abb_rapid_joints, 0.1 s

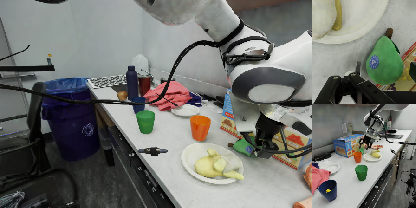R joints -19 33 -6 -97 39 135 3, 686 -234 51, 35 29 -89, 72 52 45, 77. Camera 178 -342 357, 63 69 -37, 73 -68 -1
MoveAbsJ [-19.5,32.5,-6.1,-96.6,39.1,134.7,3.0], vmax, fine, tool0;
g_MoveTo 77.0;

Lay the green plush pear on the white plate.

MoveAbsJ [-19.0,34.9,-5.6,-95.2,39.7,137.2,2.6], vmax, fine, tool0;
g_MoveTo 76.9;
